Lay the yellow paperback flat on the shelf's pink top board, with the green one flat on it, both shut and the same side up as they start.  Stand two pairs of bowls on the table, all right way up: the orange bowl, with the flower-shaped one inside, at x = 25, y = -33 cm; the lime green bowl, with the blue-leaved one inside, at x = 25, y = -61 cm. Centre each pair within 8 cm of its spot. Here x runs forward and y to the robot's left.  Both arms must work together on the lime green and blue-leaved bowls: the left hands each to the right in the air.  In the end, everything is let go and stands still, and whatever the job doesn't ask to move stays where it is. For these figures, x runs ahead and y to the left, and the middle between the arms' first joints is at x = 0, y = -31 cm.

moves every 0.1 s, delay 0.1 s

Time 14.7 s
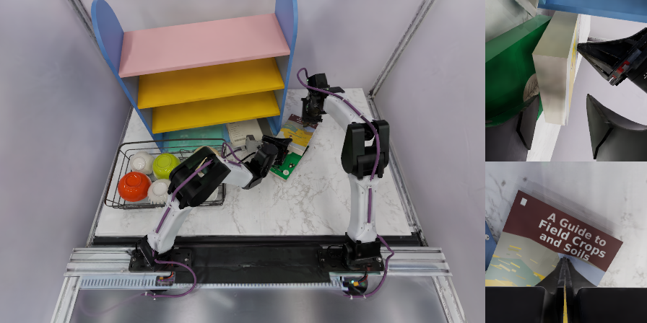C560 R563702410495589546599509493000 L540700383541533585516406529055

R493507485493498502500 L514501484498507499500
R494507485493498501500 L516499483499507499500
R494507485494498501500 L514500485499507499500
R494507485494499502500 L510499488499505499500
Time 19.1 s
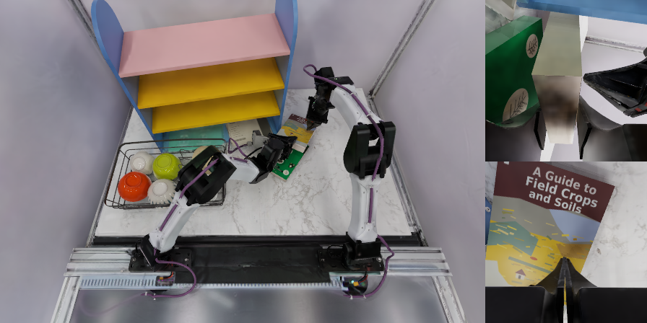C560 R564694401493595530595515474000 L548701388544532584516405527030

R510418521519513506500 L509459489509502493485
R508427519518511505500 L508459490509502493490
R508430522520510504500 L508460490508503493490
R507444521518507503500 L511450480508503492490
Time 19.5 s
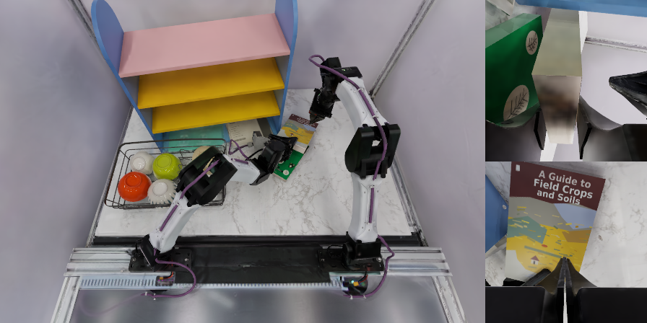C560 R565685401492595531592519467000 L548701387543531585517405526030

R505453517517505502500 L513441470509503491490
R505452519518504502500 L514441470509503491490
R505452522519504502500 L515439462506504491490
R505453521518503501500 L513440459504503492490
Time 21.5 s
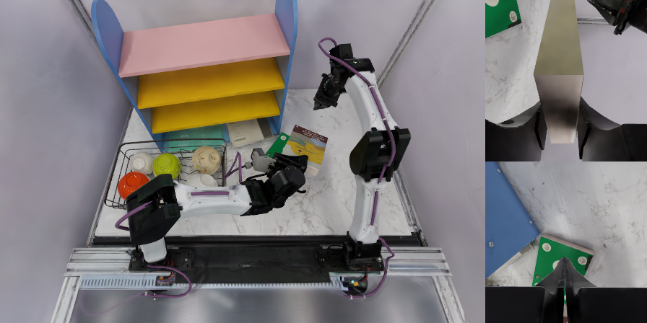C560 R567672407492588547590526465000 L544663345535531588524406524030

R500499498 L467439490507489491490
R500499498 L471445491506490490490
R500499498 L469443493507490490490
L468443494507489490490
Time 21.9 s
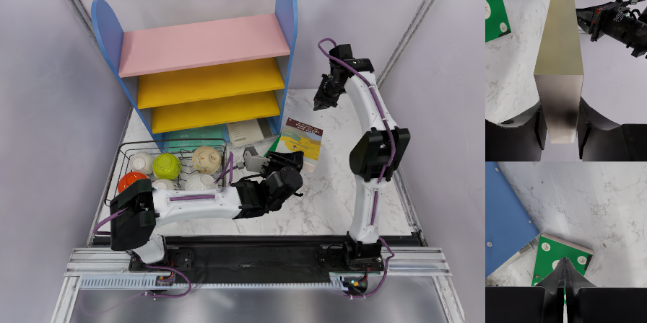C560 R567672406492588546590526465000 L538653343529527592522405521030

L465441494508489491490
L469445494507490491490
L468441495508490490490
L466439497508490491490
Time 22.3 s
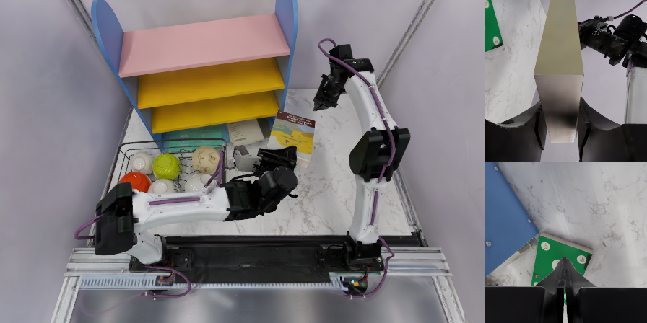C560 R567673406492589546590526465000 L532645341523523595520404518030

L464436497509489491490
L468440497508491491490
R492502496499503502514 L466439497508490490490
R485506491497507504506 L464440498508491491490
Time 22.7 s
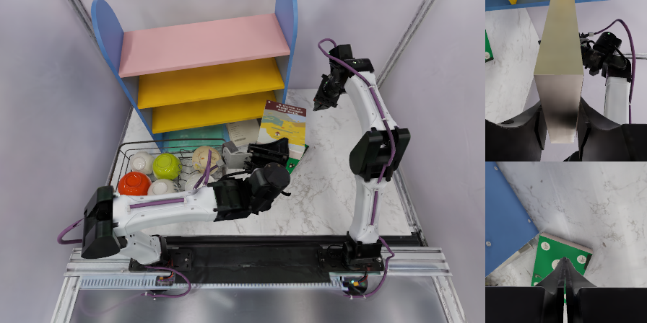C560 R567673406492589545590526464001 L524633342516516597517402513030

R480509487496511505505 L461440498508490492490
R481501491499510505500 L466447497507492493490
R478492493502512505500 L463445499507491492490
R479486496505513505500 L462446500507491493490
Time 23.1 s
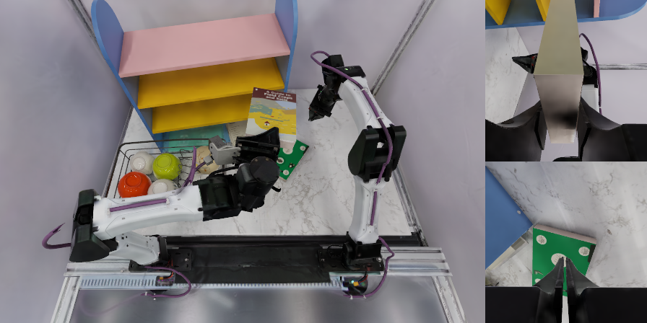C560 R562682400492593535585524454002 L516622342510510599514401509030

R478488494504515505500 L459446501507491493490
R482488496504513504500 L464452500507492493490
R481491496504513505500 L461451502507492492490
R481494495503514505500 L459449505507492491490
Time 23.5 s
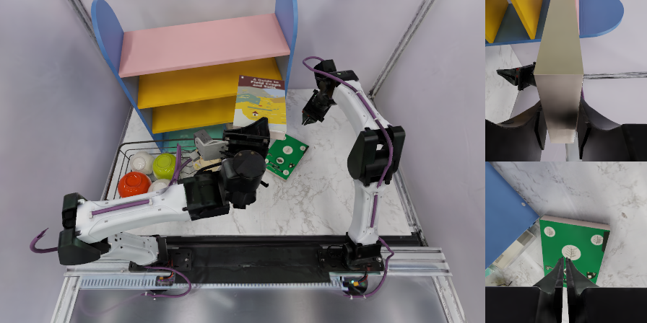C560 R557683396493594534579526444002 L509613342503506600515401505030

R479496492502516505500 L456447506506492490490
R481491496504513504500 L462451504506494489490
R479492497504514504500 L460452506505494489490
R480493496504515505500 L460457508505495490490
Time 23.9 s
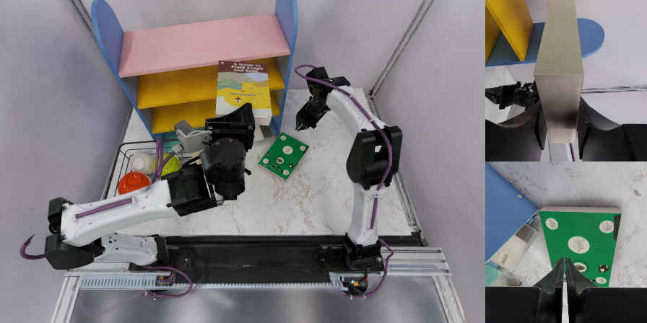C560 R552686392493595531572526435002 L500605345496502600513401503030

R478495494503516505500 L458458512504496491490
R481494495504513505500 L465466509503498493490
R480494497504514505500 L468472513502500494490
R479494497504515505500 L472478518501503494490
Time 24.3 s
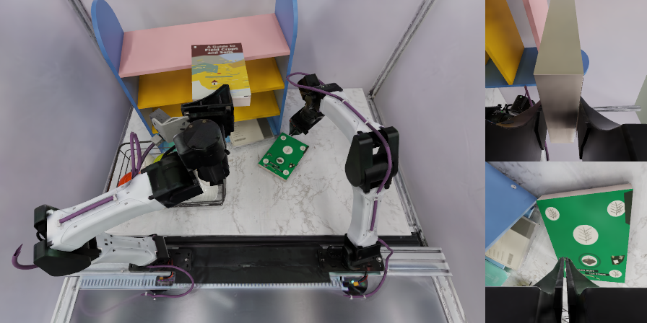C560 R546690389493596528562526427002 L488596350486500599508400501030

R476496495504517505500 L472483525500504494490
R479494497504514504500 L480486519501505494490
R478495497504514504500 L486489520501507492490
R478495500504515505500 L490492524502508492490
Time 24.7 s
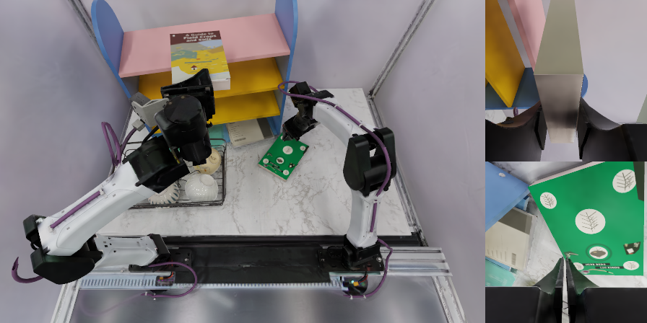C560 R538693385493596527551527418002 L477594360480502598509401504030

R475499498503517505500 L490492531502508491490
R479497498503514505500 L492490527503507491490
R477498501502514505500 L497490528503507491490
R476501503501514505500 L500490530504508491490
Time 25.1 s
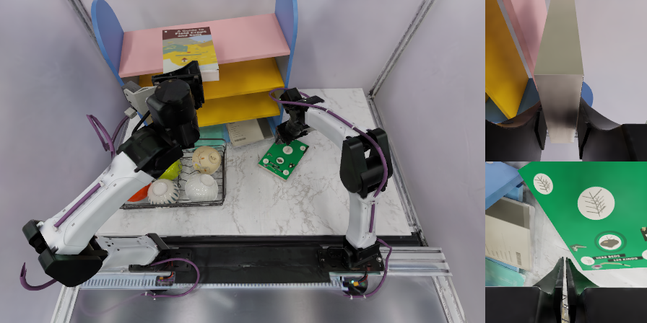C560 R532696383493596526541527413002 L471596369479505598509401507030

R472504504500515506500 L499489536505508491490
R475506503499513504500 L498486529506507491490
R471513508496513506500 L498487528508506491490
R469515514494513507500 L501484525510507490490
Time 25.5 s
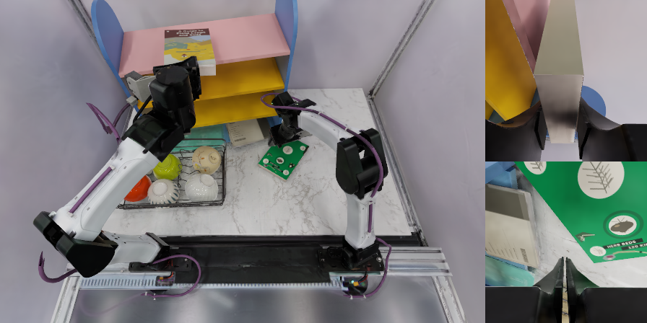C560 R526697381492596525530526408002 L467602381480510597510401512030

R468514516493512508500 L501482524511506489490
R476509508494509507500 L502488522511506490490
R485503500495505504500 L504493516510505491490
R492498496497503502500 L505496510509505492490
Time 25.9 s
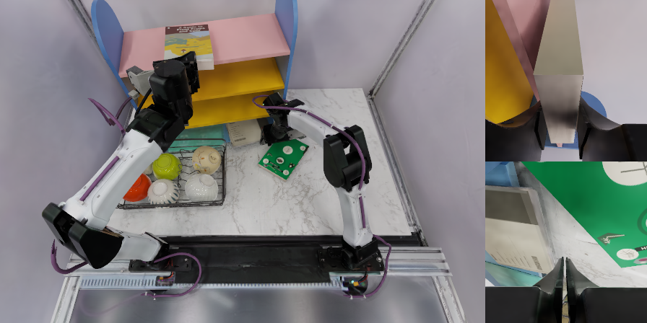C560 R518703386488597522518524404002 L466604389482509598507401510030

R494496498 L506498508508505493490
R494497498 L506499507507504494490
R494497498 L506500506507504495490
R494497499 L506502504506504495490
